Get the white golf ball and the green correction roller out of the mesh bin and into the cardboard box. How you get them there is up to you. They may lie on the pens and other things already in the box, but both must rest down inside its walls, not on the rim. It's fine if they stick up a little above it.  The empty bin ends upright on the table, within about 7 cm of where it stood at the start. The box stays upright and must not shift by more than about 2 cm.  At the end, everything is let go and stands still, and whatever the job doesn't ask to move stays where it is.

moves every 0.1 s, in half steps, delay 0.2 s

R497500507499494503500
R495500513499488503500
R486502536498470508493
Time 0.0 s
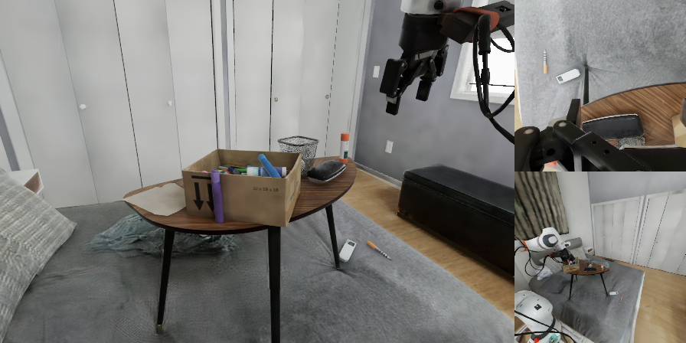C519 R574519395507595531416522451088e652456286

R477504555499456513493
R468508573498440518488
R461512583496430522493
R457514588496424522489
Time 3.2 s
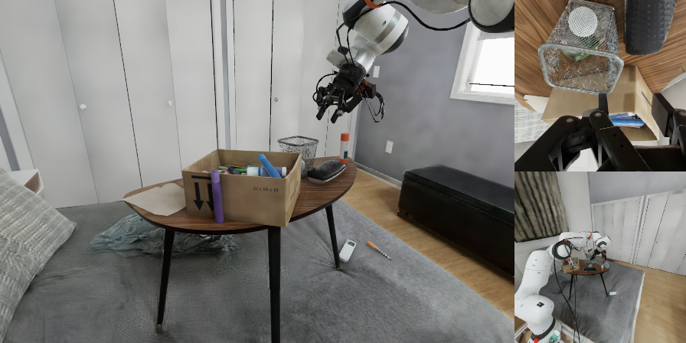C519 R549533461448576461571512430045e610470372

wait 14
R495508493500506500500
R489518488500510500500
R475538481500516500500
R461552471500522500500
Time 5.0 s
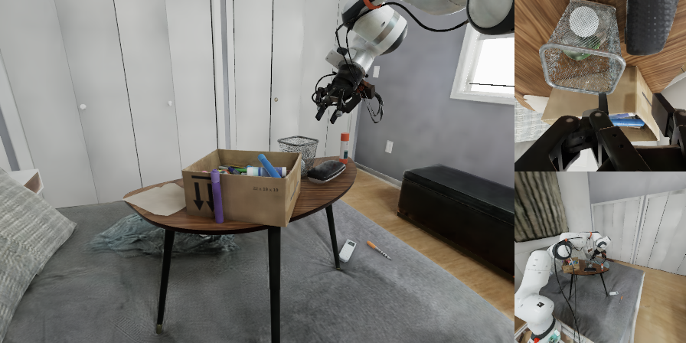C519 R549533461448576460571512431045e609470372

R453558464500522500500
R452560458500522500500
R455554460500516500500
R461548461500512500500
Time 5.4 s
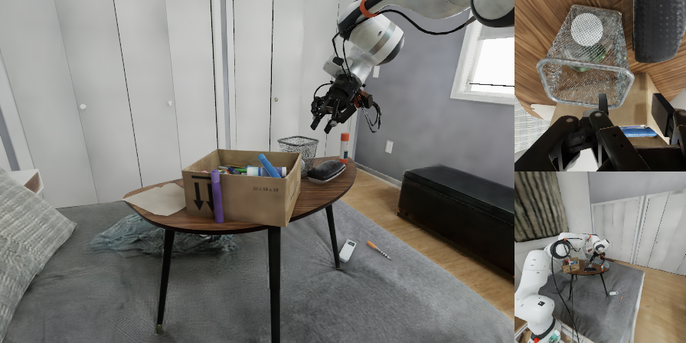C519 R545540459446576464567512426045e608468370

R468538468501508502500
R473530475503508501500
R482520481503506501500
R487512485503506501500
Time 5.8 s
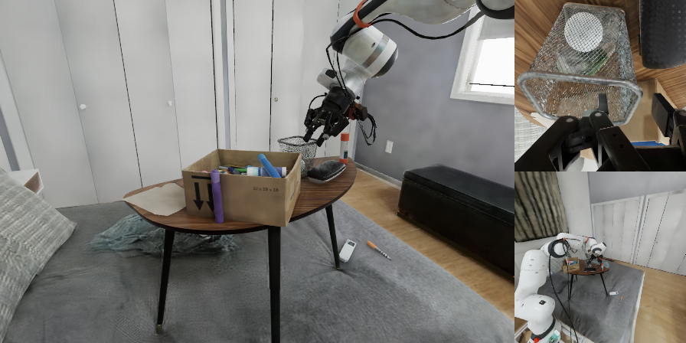C519 R538549454445576466563512423045e606467366

R490506490503504501491
R492502491503504501491
R493502493503504501485
R493502493503504501491
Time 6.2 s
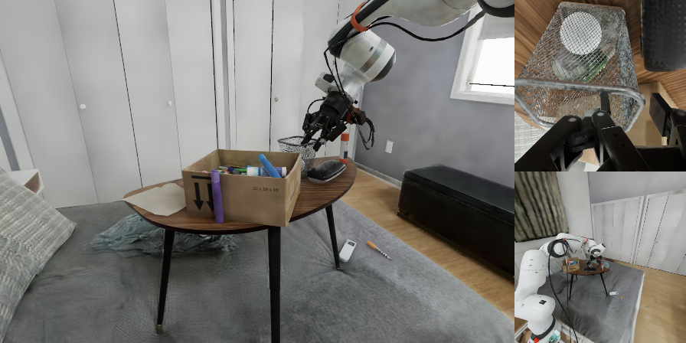C519 R537551453444576466563511423038e605467365

R493502493503504501468
R494500495503504501474
R494500495503504501478
R495498493503504501488
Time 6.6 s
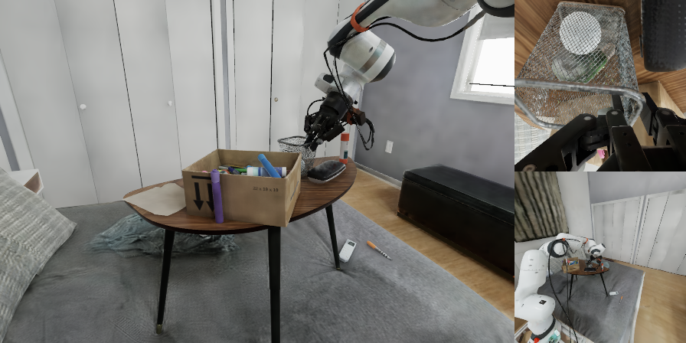C519 R537551453444576466563511423017e605466365

R497498495503502501494
R499498496500502500494
R501498497500500500494
hold
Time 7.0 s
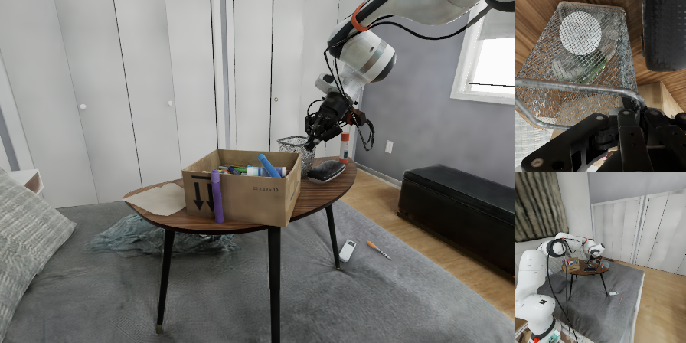C519 R536552452444576468561513422006e606465364

hold
R499498503
R499498503
R501482504
R502466503
R502434503
R502406503
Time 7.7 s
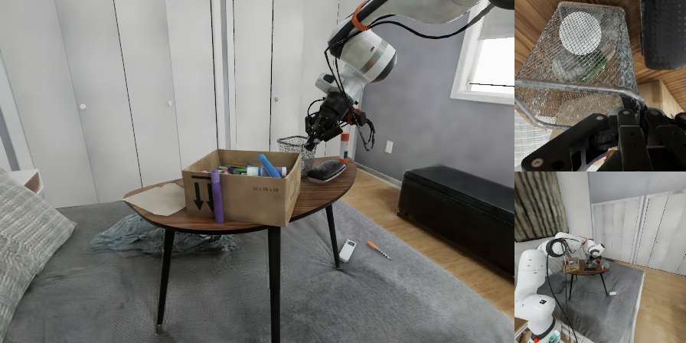C519 R536551452443576468561513422006e606465363

R506400501
R510408500
R513442501497496495494
R514474500497496495494
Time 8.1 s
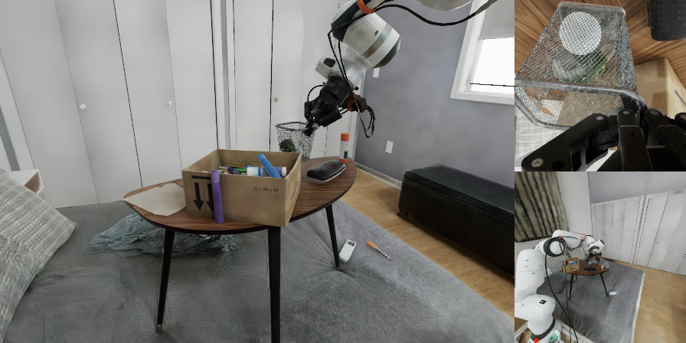C519 R535539452441575470560515421006e609462361

R513498501495496493494
R511508502495496493494
R510508500495496493494
R511508502498496494494
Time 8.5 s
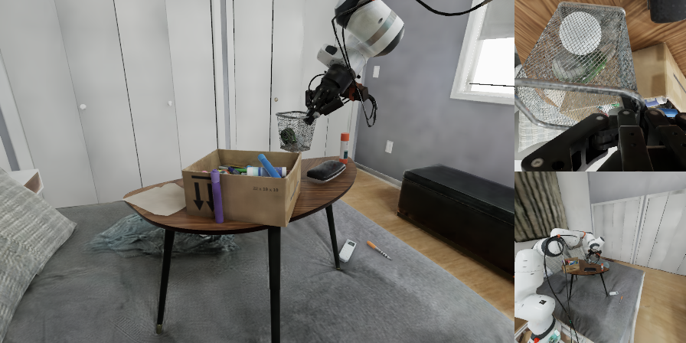C519 R535532452441575470560515421006e610461360

R508506504498498494494
R503504508
R499502506
R499502506
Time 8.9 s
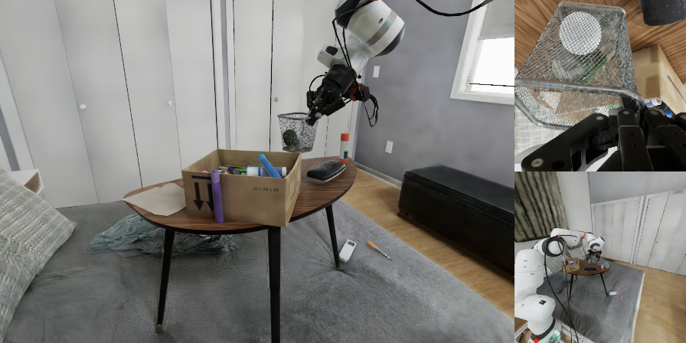C519 R536533452443576468561513422006e610461361

R498502504
hold
hold
hold
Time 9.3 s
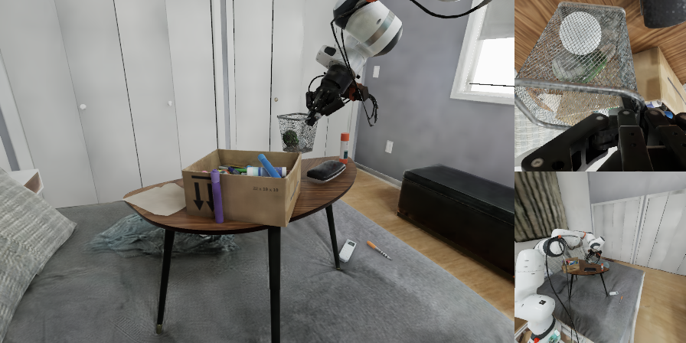C519 R536533452444576468561512422006e610462362

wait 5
R498490494503496498494
R496480491507494493494
R488460479518488480494
R481440469527482472494
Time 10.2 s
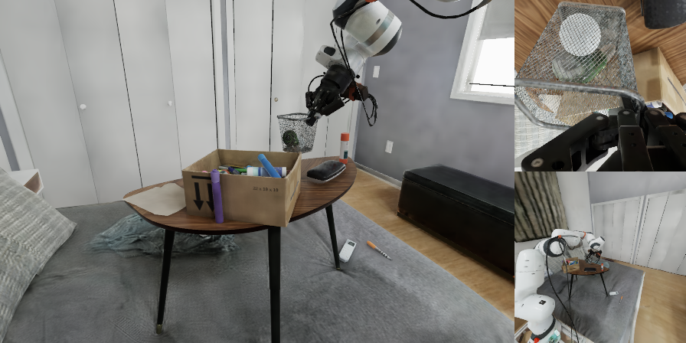C519 R536533453445577468562512422006e609462361

R467430452537476462494
R457428445545472456494
R449444438552472456494
R445462438556472458494
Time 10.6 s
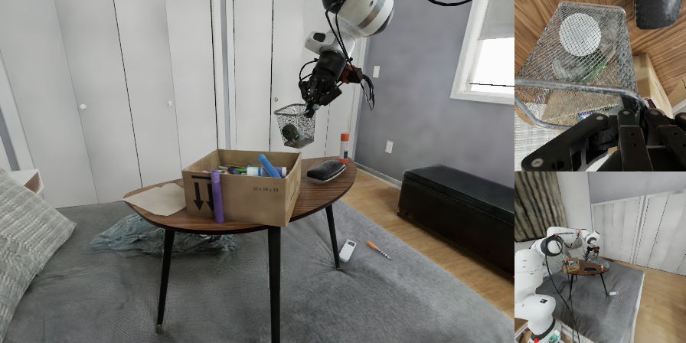C519 R534526448462589474571511431006e608460357

R443486432558472460494
R443504425559470462494
R445520417560472463494
R446528411562472467494
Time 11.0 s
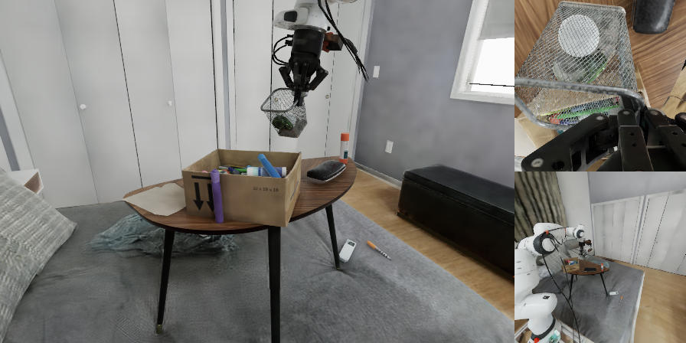C519 R526519439488599497583508446006e606456346

R452532409560474471494
R457536410559476473494
R466536419554480477494
R471536427550482480494
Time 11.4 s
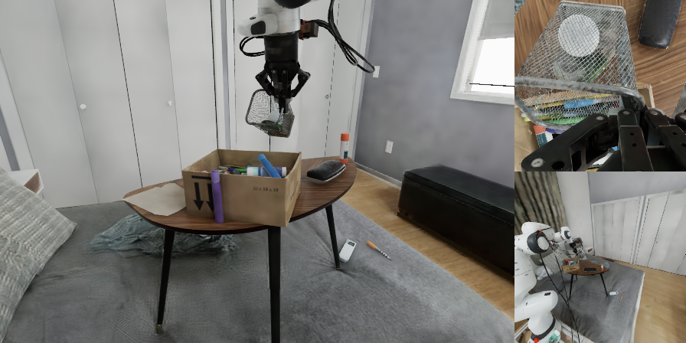C519 R516522428509595529591504459006e606454336

R477534438545484484494
R481530448540486484494
R485526457537488487494
R488524462532490487494
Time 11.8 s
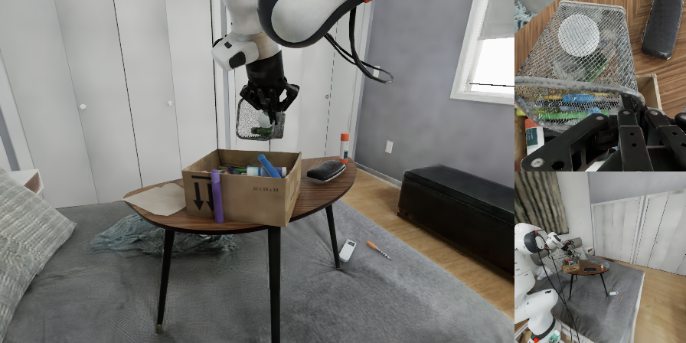C519 R510526418518582554594502466006e605453330

R493524469530494487494
R493524473530496487494
R496522476529496485494
R495520479529496485494
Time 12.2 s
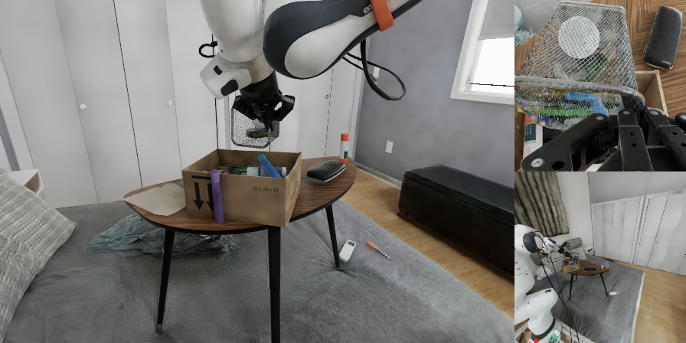C519 R508529413521570569595501470006e603453327

R496516481529498485494
R496514481530498484494
R496510481530498484494
R496508481530498484494
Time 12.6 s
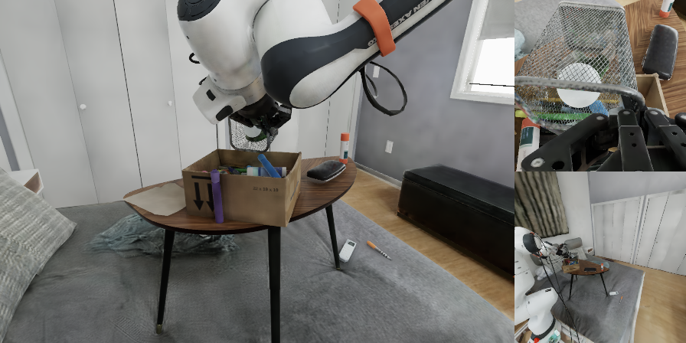C519 R507530411525557578596499470006e600455325

R494502480532498483494
R494498480533498484494
R492494481535498483494
R491490480536498482494
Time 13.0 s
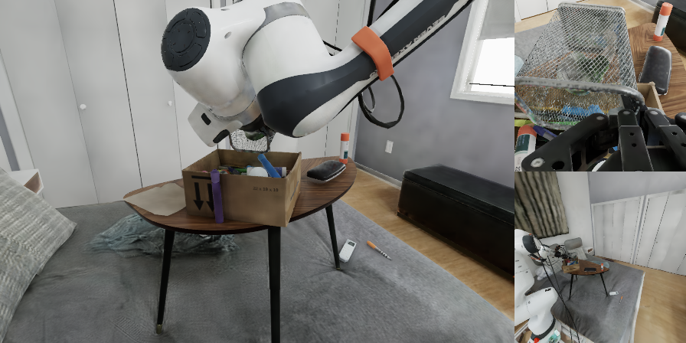C519 R507530409528543586595497470006e595457323

R490492482529498485494
R490494485523498487494
R493498490513498491494
R495500493508498494494
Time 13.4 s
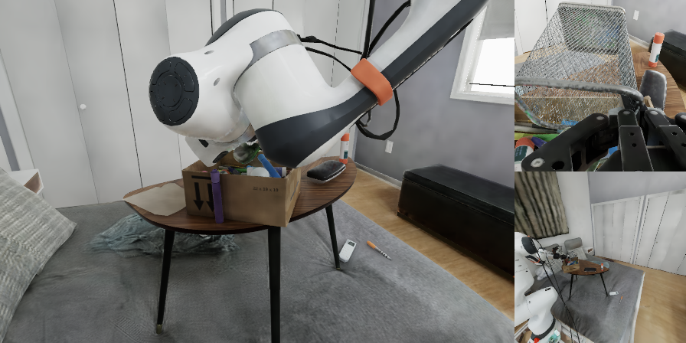C519 R506528406530526592595496470006e591460320

R498502497504498495494
R498502497
R498504494
R499506496
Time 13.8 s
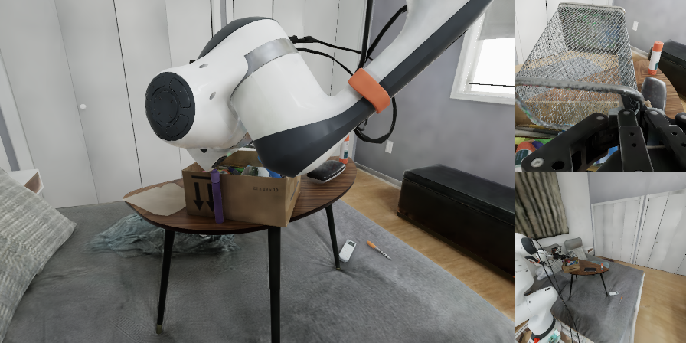C519 R505527406531523593595495470006e590461320

R499506496
R501504497
hold
hold
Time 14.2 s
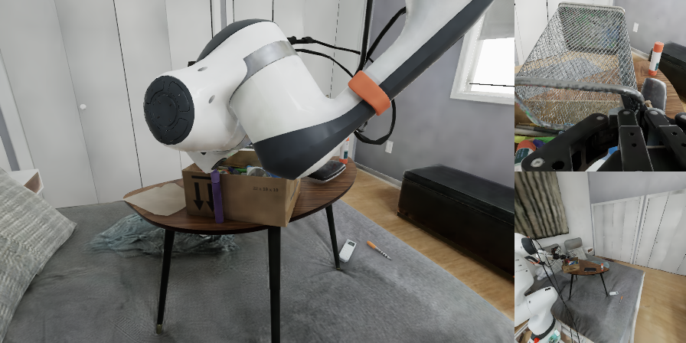C519 R505527406530522593595495470006e590461319

hold
hold
hold
hold
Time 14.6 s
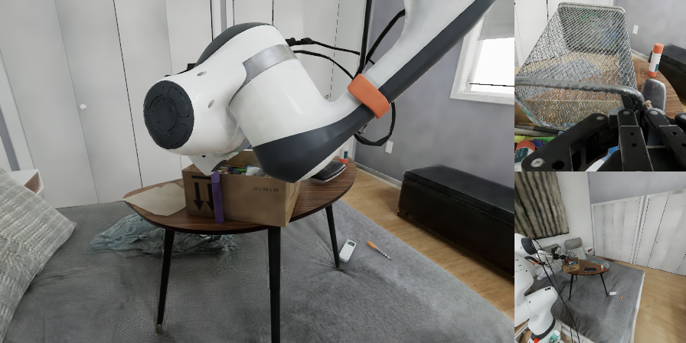C519 R505528406530521593595494470006e589461319

hold
R502498503495500503494
R506494508489502505494
R513488523475504513494
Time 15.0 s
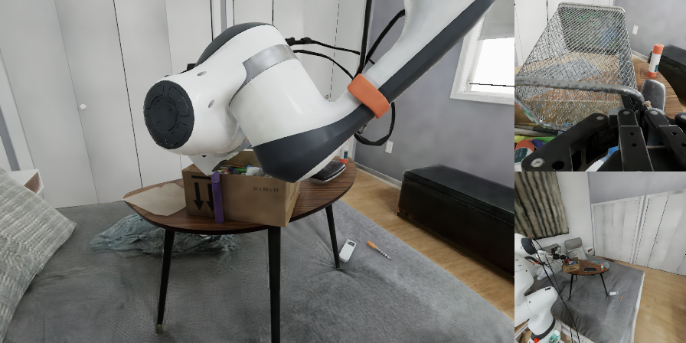C519 R505527406530521593595494470006e589461319

R521482537459504519494
R528478551442508528494
R533472562432510535494
R537474564428512540494
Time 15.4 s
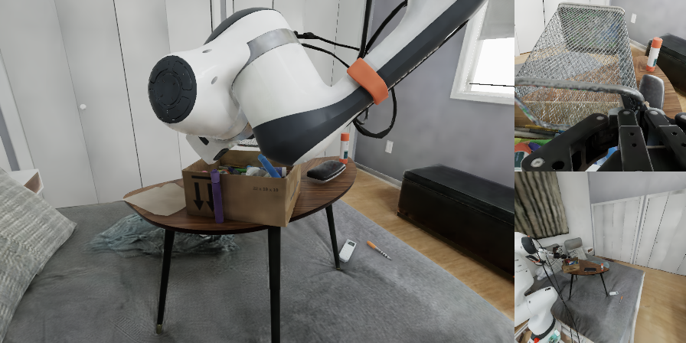C519 R507526409532530590595494469006e592459321

R534478564429512542494
R532486560430512543494
R527490557433512544494
R524494556434514546494
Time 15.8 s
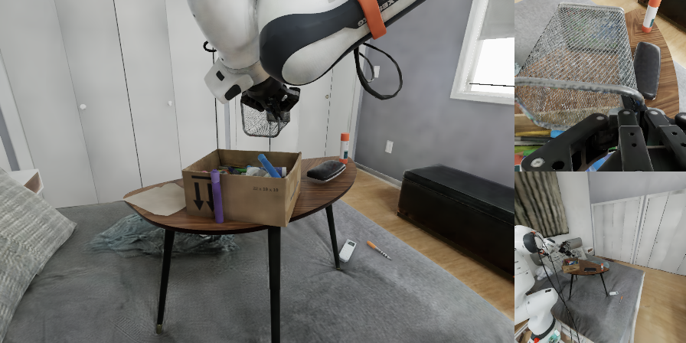C519 R515523420530564571593498462006e602454328

R522496556437514546494
R518498558439516549494
R515498557440516551494
R513500557443518552494
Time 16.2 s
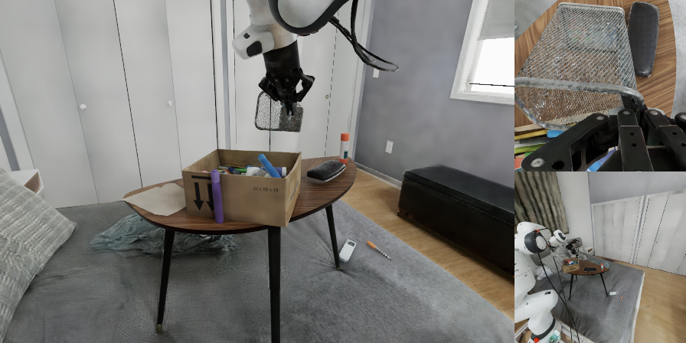C519 R523523429520588542589502454006e608452334

R511502558444518553494
R509508559446518552494
R508512558446520552494
R506518557448520551494
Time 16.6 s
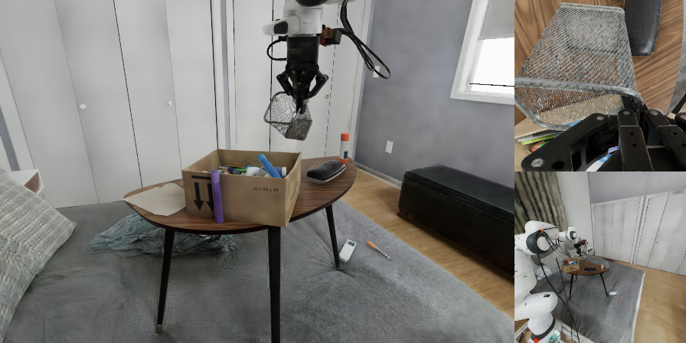C519 R529523437499599512583507444006e611453341

R504520555449520553494
R503530557451520556494
R502536555452520557494
R502560555457520554494
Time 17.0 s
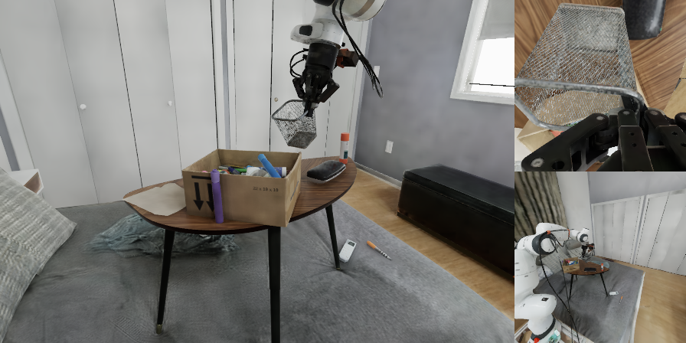C519 R534528443474596486573510433006e612455349

R500582553461518549494
R492588542475512534494
R488588528486506522494
R479564515495504513494
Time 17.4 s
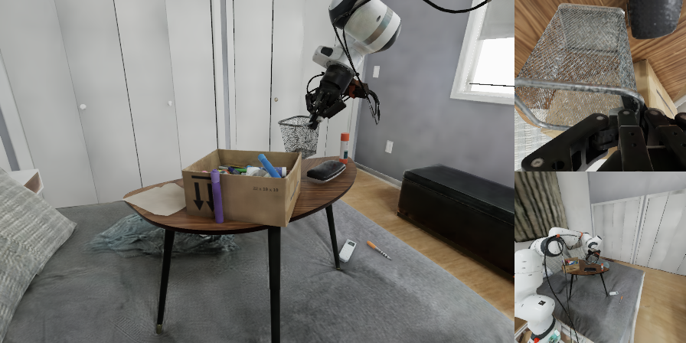C519 R538538450451582470564511424006e612460359

R475540510498504511494
R476518512502506510494
R483506514502506510494
R487498516502506510494
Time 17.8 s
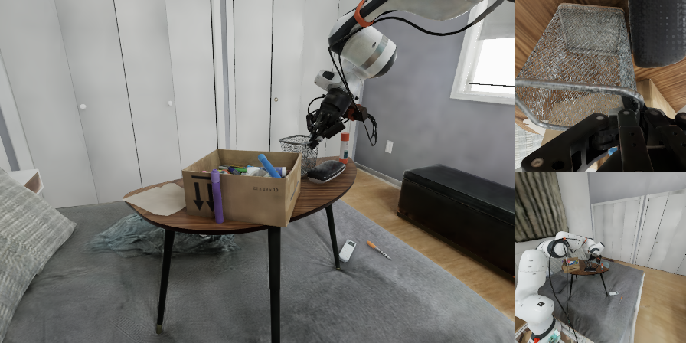C519 R538550451448578466564509423006e610464365

R489496515502506510494
R489496515501506509494
R489496515501506509494
R489496515501506509494
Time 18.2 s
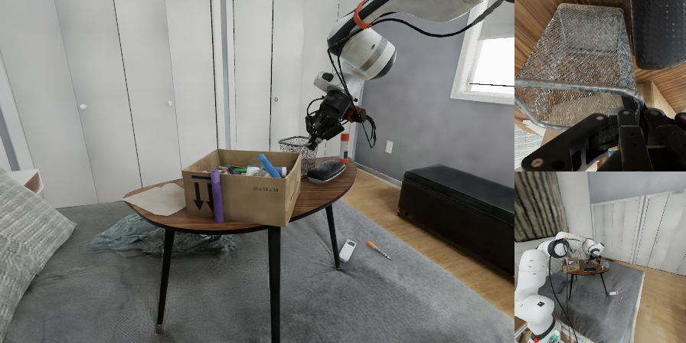C519 R537551451448578466564509424006e610464365

R490498514501506509494
R494498509501504504494
R496500505
hold
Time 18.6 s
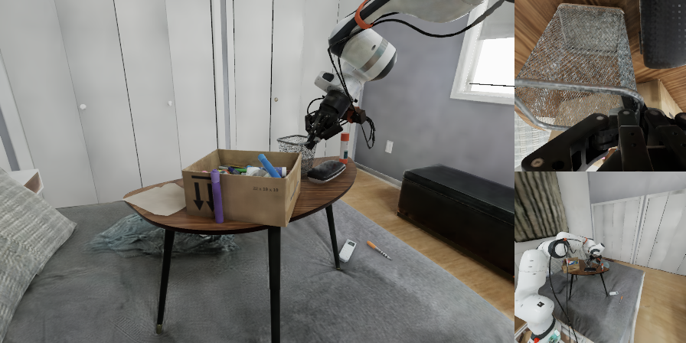C519 R536550452444577468562512422006e610464365

hold
hold
hold
hold
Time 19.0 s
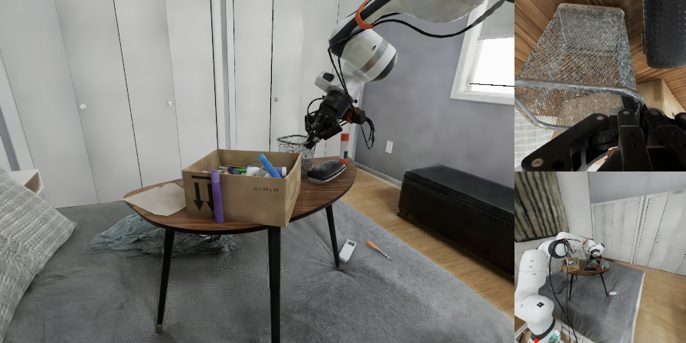C519 R536550453444576468561512422006e610464365

hold
R500500500500500500534
R500500500500500500534
R500500500500500500531
R500500500500500500522
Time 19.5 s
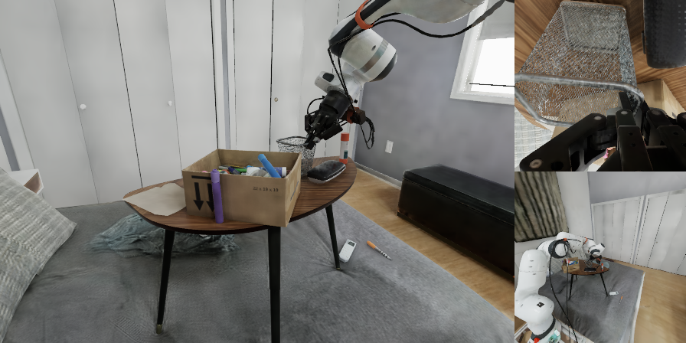C519 R536550453444576468561512422013e610464365

R500500500500500500512
hold
hold
hold
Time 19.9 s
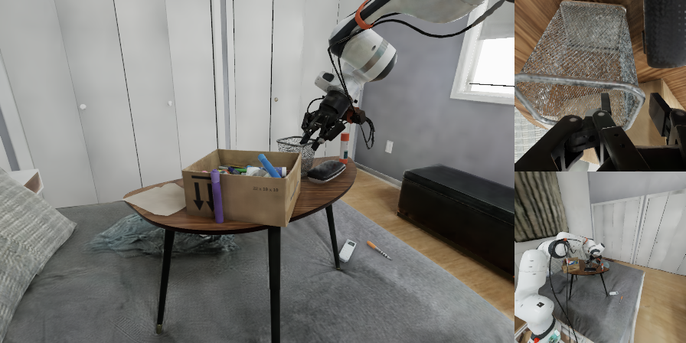C519 R536550453444576468561512422040e610464365

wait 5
R509488506
R517478510
R535444519
R552414525
R560386524
R565372520
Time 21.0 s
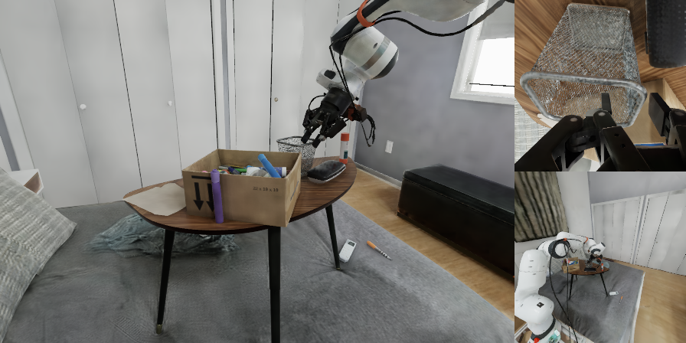C519 R537547455443576469561514422040e611464366

R553394510497498495500
R541420503497498492500
R525458495496498491500
R516484491495500489500
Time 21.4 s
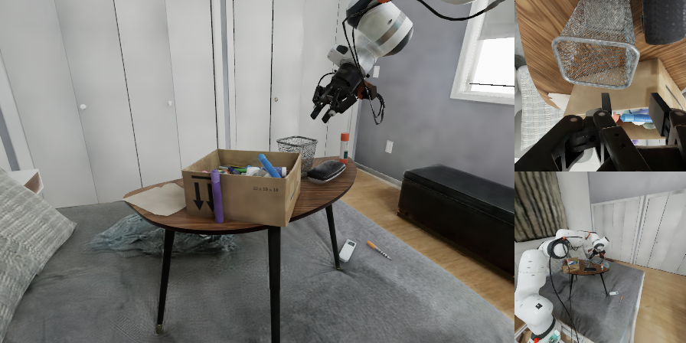C519 R545530460440574470560517422040e615463366

R512498489493500490500
R512502489494500492500
R513502491496498491500
R513502491496498491500
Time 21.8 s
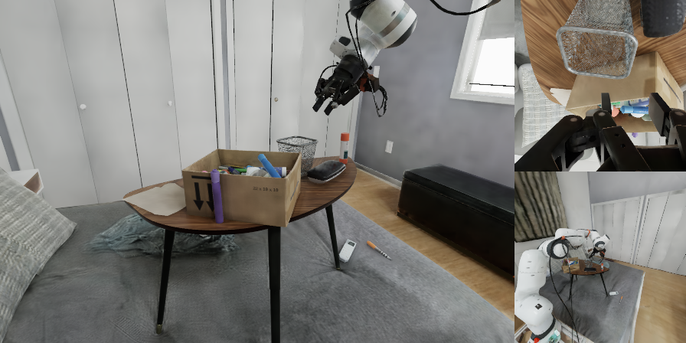C519 R546526460441575470560516422040e616463366

R510500493497498492500
R505500497
hold
hold
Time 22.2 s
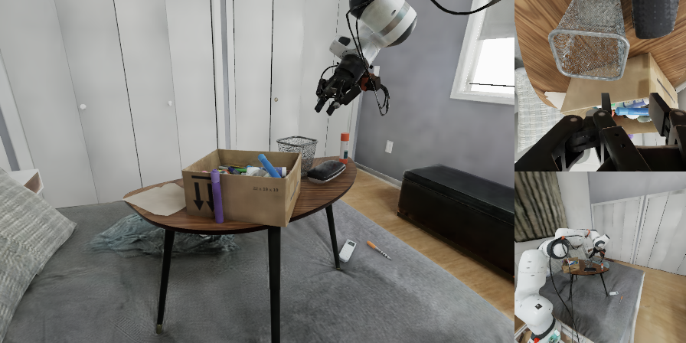C519 R547526459443576468561513422040e616463366

hold
hold
hold
hold
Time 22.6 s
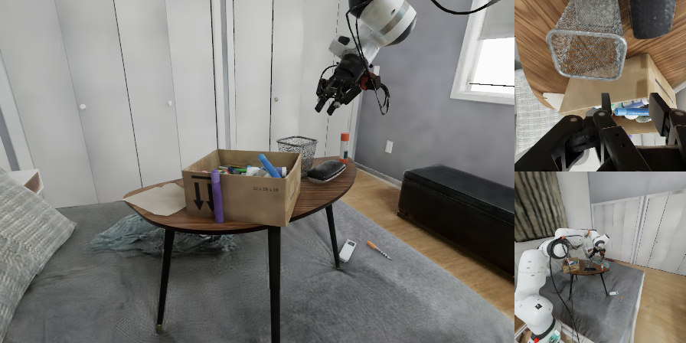C519 R547526459444576468562512422040e616463366

hold
hold
hold
hold
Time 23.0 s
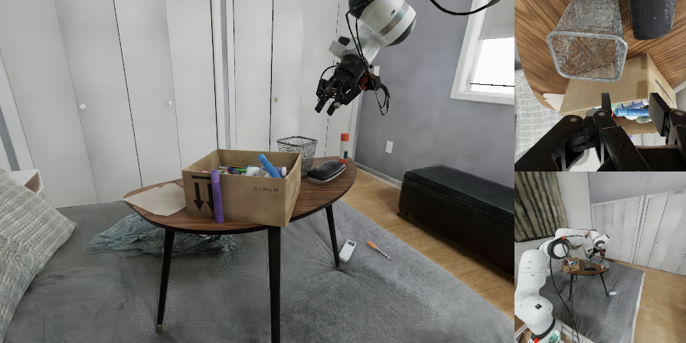C519 R547527459444576468561512422040e616463366

hold
hold
hold
hold
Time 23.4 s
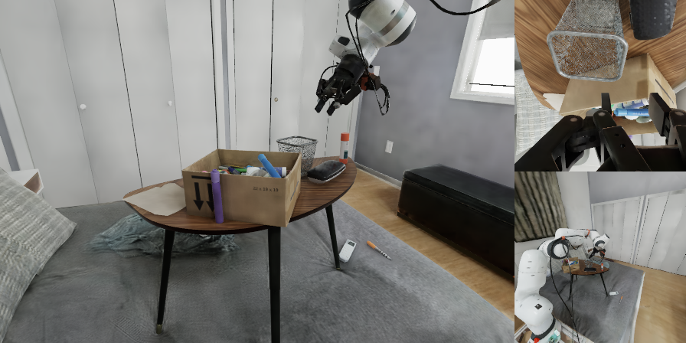C519 R547527459444576468562512422040e616463366

hold
hold
hold
hold
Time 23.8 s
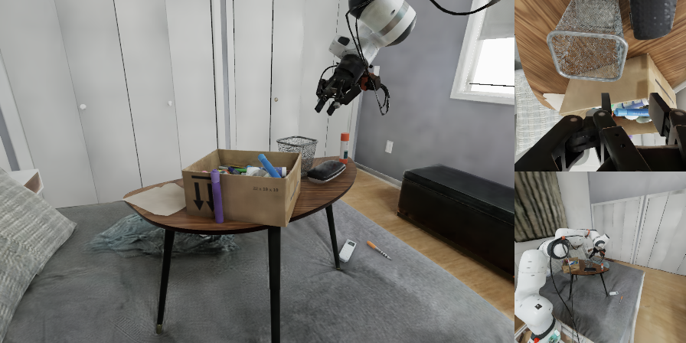C519 R547527459444576468562512422040e616463366

done
